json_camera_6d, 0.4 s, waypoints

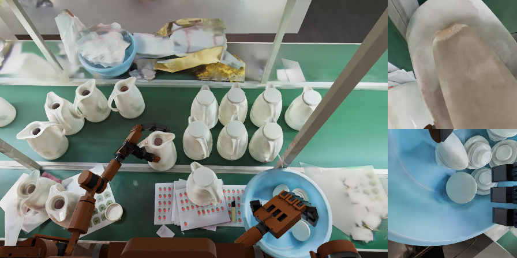R 356 380 1098, 14 76 63, -94 -9 32, 86, tips -131 -40 142, -190 -138 129, -167 -169 126, -141 -194 113. L -165 103 1246, 77 63 13, 15 -37 91, 89, tips -127 31 147, -189 154 115, -162 182 115, -131 203 106. Camera 1271, -2 -47 -88
{"right": {"position": [0.356, 0.380, 1.098], "rotation": [-0.303, 0.643, -0.703, -0.942, -0.090, 0.324], "gripper": 0.086, "thumb": [-0.131, -0.040, 0.142], "index": [-0.190, -0.138, 0.129], "middle": [-0.167, -0.169, 0.126], "ring": [-0.141, -0.194, 0.113]}, "left": {"position": [-0.165, 0.103, 1.246], "rotation": [-0.625, 0.680, 0.383, 0.152, -0.374, 0.915], "gripper": 0.089, "thumb": [-0.127, 0.031, 0.147], "index": [-0.189, 0.154, 0.115], "middle": [-0.162, 0.182, 0.115], "ring": [-0.131, 0.203, 0.106]}}

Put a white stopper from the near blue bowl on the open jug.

{"right": {"position": [0.356, 0.384, 1.097], "rotation": [-0.312, 0.636, -0.706, -0.940, -0.098, 0.328], "gripper": 0.086, "thumb": [-0.131, -0.039, 0.142], "index": [-0.190, -0.138, 0.129], "middle": [-0.168, -0.169, 0.126], "ring": [-0.142, -0.195, 0.113]}, "left": {"position": [-0.165, 0.103, 1.246], "rotation": [-0.625, 0.681, 0.383, 0.153, -0.374, 0.915], "gripper": 0.087, "thumb": [-0.127, 0.030, 0.147], "index": [-0.189, 0.154, 0.115], "middle": [-0.162, 0.182, 0.115], "ring": [-0.131, 0.203, 0.106]}}
